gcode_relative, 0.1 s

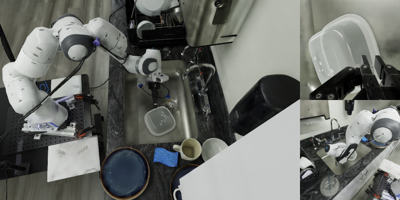R 585 -27 -110, -9 -64 -76, 10 75 -65, 17. Camera 464 -521 974, 8 44 -89, 98 -20 -1

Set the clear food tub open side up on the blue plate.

G91 G1 X3.7 Y-10.9 Z-0.4 A-1.3 B0.3 C0.2 S17.3
